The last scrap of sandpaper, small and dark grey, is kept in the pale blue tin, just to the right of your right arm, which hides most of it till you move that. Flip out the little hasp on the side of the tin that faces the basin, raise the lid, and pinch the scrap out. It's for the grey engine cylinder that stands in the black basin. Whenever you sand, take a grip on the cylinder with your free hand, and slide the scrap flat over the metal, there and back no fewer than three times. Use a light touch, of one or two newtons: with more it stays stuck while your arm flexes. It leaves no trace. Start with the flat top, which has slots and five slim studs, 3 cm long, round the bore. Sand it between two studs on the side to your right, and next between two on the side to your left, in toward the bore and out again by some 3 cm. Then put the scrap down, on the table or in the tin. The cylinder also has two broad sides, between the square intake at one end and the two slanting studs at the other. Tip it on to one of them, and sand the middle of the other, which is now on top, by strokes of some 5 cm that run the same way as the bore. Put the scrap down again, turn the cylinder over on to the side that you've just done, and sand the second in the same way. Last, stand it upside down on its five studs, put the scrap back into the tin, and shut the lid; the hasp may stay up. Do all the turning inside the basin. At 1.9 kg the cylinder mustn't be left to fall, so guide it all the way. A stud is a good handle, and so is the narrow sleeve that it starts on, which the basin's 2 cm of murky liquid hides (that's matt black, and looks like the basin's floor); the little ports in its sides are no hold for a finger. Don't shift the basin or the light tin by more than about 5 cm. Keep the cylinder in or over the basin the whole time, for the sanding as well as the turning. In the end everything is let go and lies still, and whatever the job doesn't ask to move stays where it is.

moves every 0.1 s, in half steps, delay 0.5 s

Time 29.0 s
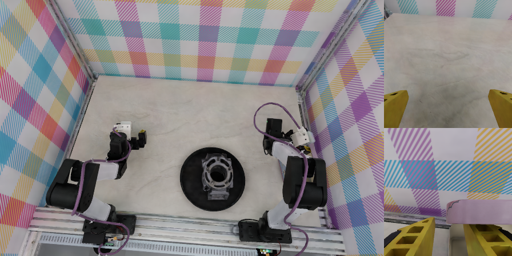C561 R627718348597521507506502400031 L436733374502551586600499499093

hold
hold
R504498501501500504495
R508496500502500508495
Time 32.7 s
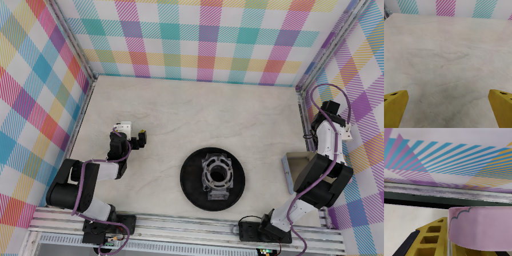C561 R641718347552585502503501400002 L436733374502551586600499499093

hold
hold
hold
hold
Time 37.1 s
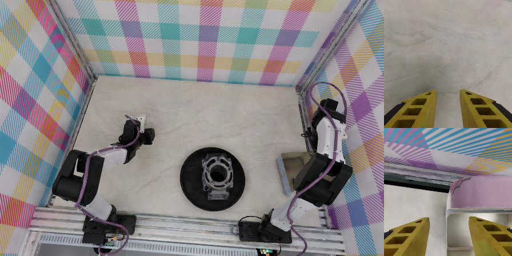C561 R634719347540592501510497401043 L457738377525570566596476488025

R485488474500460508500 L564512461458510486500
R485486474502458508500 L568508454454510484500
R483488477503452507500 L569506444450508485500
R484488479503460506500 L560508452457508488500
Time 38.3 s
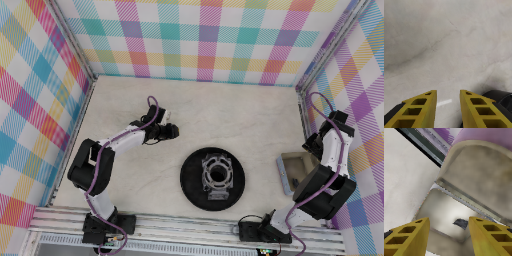C561 R628720336521597508561493421044 L487734370549583527587452493025

R484490491515458501500 L544494434453504497500
R485488495516456501500 L549496425449504498500
R485486497520452498500 L549500415443504499500
R483490497522446498500 L555502404435504502500
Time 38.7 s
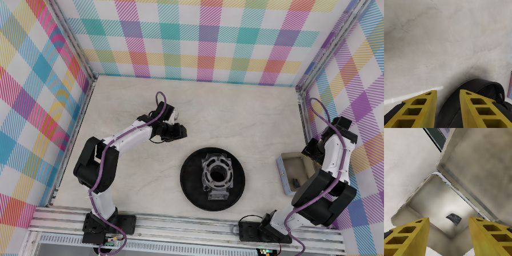C561 R626721332515598511575496434044 L496730365553584512585447498025

R484490499526442495500 L559502395431504503500
R484500503527440493500 L557502403442506503500
R482508503529440492500 L555500418452506503500
R487502509525454493500 L535502440464506505500
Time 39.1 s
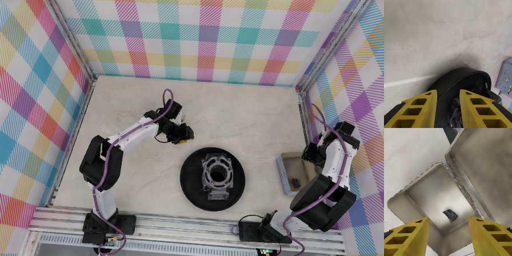C561 R624721329510598515586499450044 L504727359556583498583445505025

R487506509527454491500 L518502456472504503500
R487508509527454491500 L501504465476502505500
R487508505525462491500 L496506470479500506500
R489502504521472494500 L497506472480500504500
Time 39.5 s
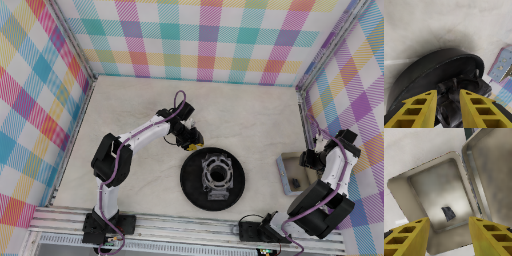C561 R622723326504598521596503472044 L514727349556580479583446514025

R491498506519480494500 L499506476482500503500
R490498502517486495500 L498508478484502503500
R492498500516490497500 L499506484489502504500
R492498502516492497500 L500502488494502501500
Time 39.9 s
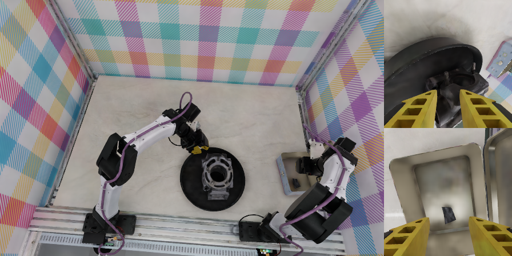C561 R620728323499597526600504491044 L518726346556579474583447516025

R492498502516492497500 L501498494
R490498502516492497500 L499498496
R492496502516492497500
R495492507516494497500
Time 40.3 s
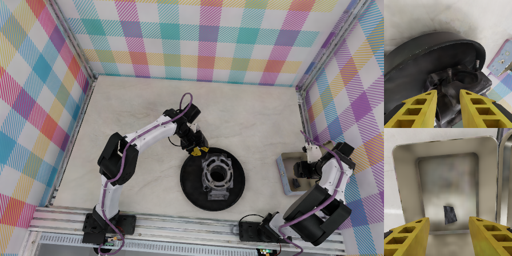C561 R618730322497596528600504499044 L518727344555578469584449520025

R498490511516494497500
R498488511516496497500
R498488511514496497500
R498488511514496497500
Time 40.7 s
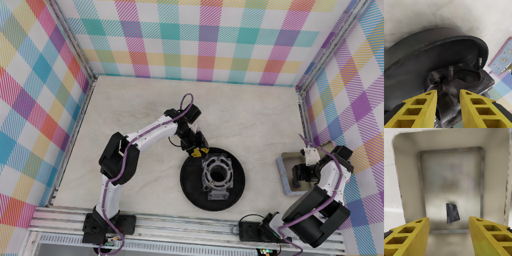C561 R617732320496596528600504501044 L518727343554577467584450520025

R496488511514496497500
R498490509512496498500
R499492506508498498500
R501496504 L500496502
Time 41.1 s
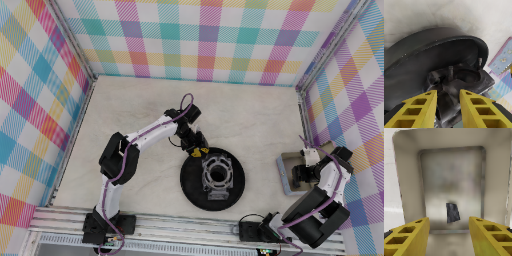C561 R617732320496596528600504502044 L518727343554577467584450520025

L500496502
L501494504
L500494502
L500494502
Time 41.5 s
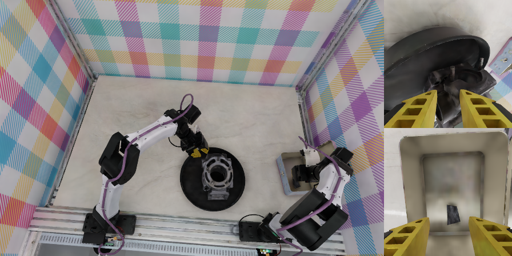C561 R617731320496594533600503503044 L518728343554577466584450521025

L500494502
R503524493493490495500 L514508508
R505546485486482491500 L525522512
R507564484486480489500 L529530511
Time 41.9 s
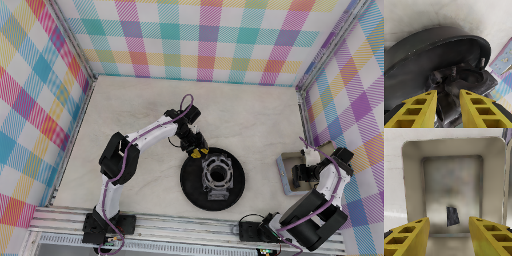C561 R617731321496594534600503504044 L517728342554577466584450521025

R511568486484482489500 L531536512
R515564491486486491500 L531542512
R515546495488490492500 L527540511
R512540498491494494500 L526540507
R510538498491496494500 L523536504
R505540495491498496500 L523536502
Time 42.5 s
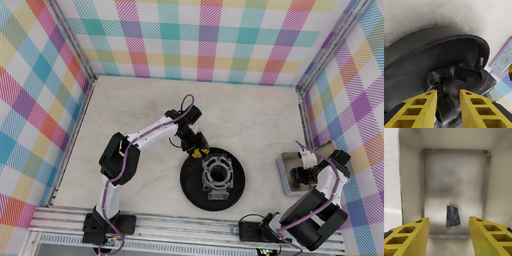C561 R616736319496595532599501510044 L519728342554577467584449520025

R505538495491500498500 L520536500
R505536495491500498500 L518538500
R506536497491500498500 L516538499497498505500
R503536495492500500500 L514538499495498505500
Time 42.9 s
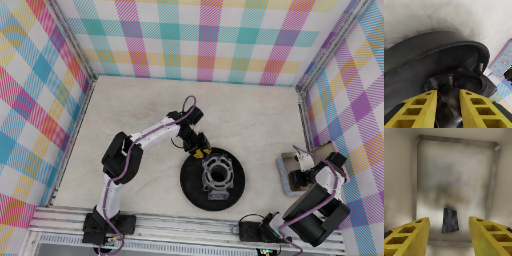C561 R617741319497595530599498514044 L521731343555577468584449520025

R503532493490500500500 L510536498495500505500
R503526493490500500500 L508536498495500505500
R503522493492500500500 L507536497495500505500
R501520494490500500500 L507536497495500505500
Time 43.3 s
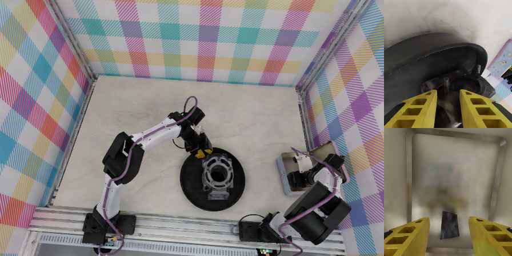C561 R618745319498595530599497514044 L522731343556577469583448520025

R500520492490498500500 L506532497495500505500
R498518492490498500500 L504520497
R500518492490500500500 L502506498
R501514494492500500500 L502496500
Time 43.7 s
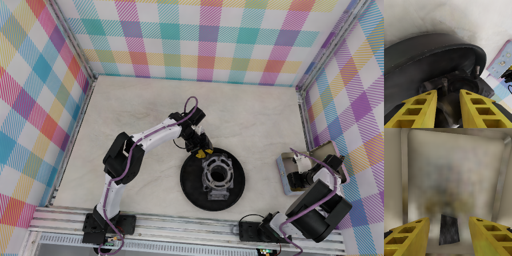C561 R618746319498595530599497515044 L523731344556577469583448520025

R499508496 L502494500
L504494499
L504494501
L504494501
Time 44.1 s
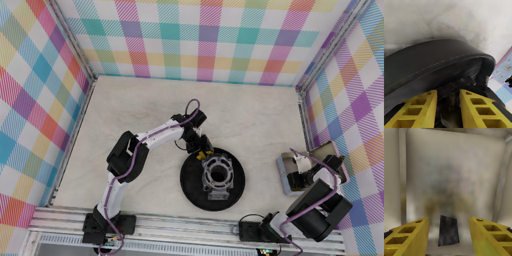C561 R618747319498596529599497515044 L524736343554577468584450521025

L502496500
hold
hold
hold
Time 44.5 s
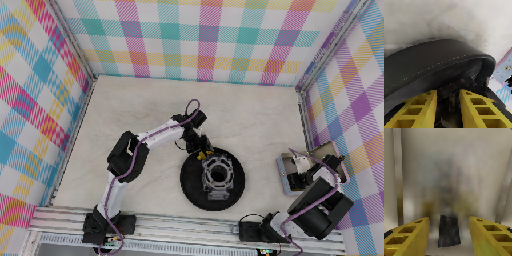C561 R618749318499596526599497515044 L524736343554577468584450521025

hold
R500500500500500502495 L498500498500500500495
R500500500500500500495 L498500498500500500495
R498500500500500502492 L496500499498500500492
R500500500500500500492 L496500499498500500492
R500500500500500500492 L498500498498500500492
R500500500500500500492 L496502499498500500494
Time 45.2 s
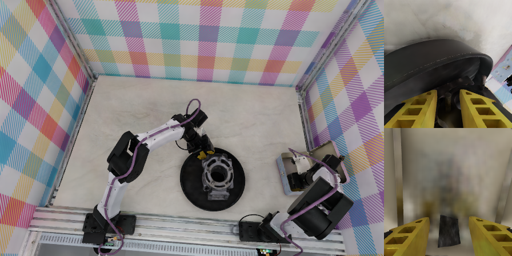C561 R618749318499597526599497515043 L524736344555577468584449521024

R498500500500500500492 L496502499498500502495
R500500500500500500492 L498500498500500500495
R500500500500500500492 L498500500500500500495
R500500500500500500492 L498500500500500500495
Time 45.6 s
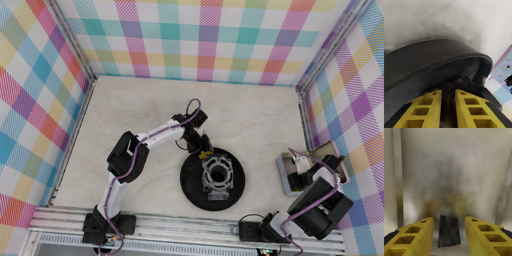C561 R618749318499597526599497515033 L525735344555577468584449521013

R500500500500500500492 L498500500500500500495
R500500500500500500495 L498500500500500500506
R500500500500500500495
R500500500500500500506
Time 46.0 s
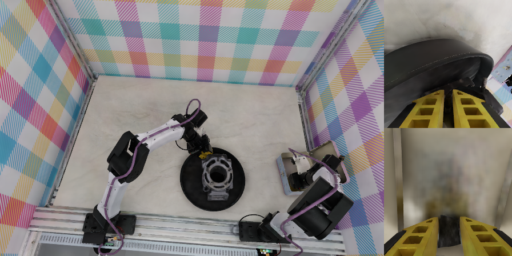C561 R618749318499597526599497515022 L524736343554577468584450521008

hold
hold
hold
R498488502
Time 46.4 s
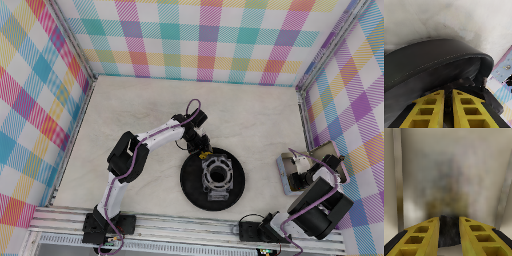C561 R618749318499597526599497515021 L524736343554578468584450520008

R498476502
R499444506
R502410508
R504374511
R503356507
R495398487494518503500
R490446467485534509500
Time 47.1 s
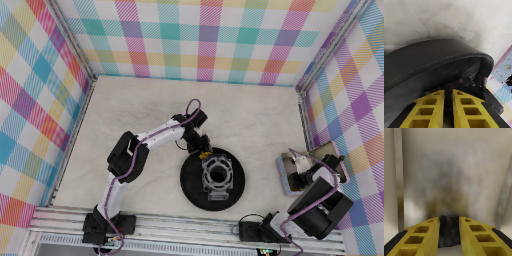C561 R618749318498597526599498515021 L524736343554578468584450520008

R459474475479540508500
R436472496478538502500
R432464515483534497500
R436454519490536492500
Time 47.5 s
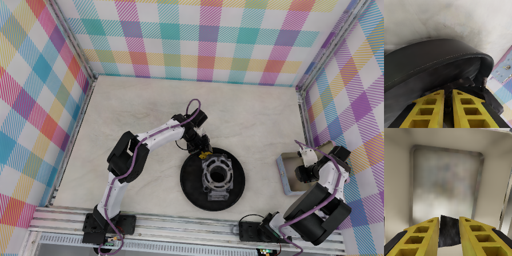C561 R620733321500596528599495516021 L524736343554578468584450520008

R442450517493538487500
R442448515495534485500
R439446512499534482500
R440446508502536481500
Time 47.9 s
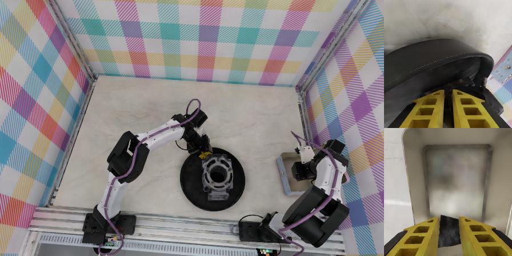C561 R612731321498598518600501504021 L524736343554578468584450520008

R442446505504536481500
R441442501510536480500
R443440499514536479500
R444440497516534479500
